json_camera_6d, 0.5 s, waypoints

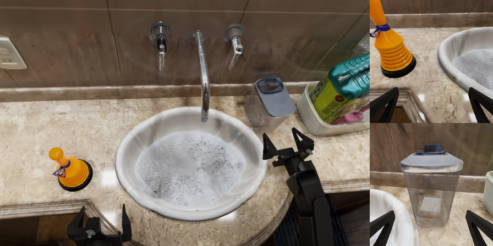R 299 35 822, -24 -84 49, 97 -17 19, 99. L -212 228 686, -11 -67 74, 99 -2 13, 99. Base. Camera 794, 10 -47 -88
{"right": {"position": [0.299, 0.035, 0.822], "rotation": [0.079, -0.521, -0.850, 0.967, -0.168, 0.192], "gripper": 0.099}, "left": {"position": [-0.212, 0.228, 0.686], "rotation": [0.070, -0.744, -0.664, 0.991, -0.023, 0.130], "gripper": 0.099}, "base": [0.000, 0.000, 0.000]}

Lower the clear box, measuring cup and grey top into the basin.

{"right": {"position": [0.287, -0.004, 0.839], "rotation": [0.083, -0.506, -0.859, 0.967, -0.169, 0.193], "gripper": 0.099}, "left": {"position": [-0.212, 0.228, 0.686], "rotation": [0.069, -0.745, -0.664, 0.991, -0.023, 0.130], "gripper": 0.099}, "base": [0.000, 0.000, 0.000]}
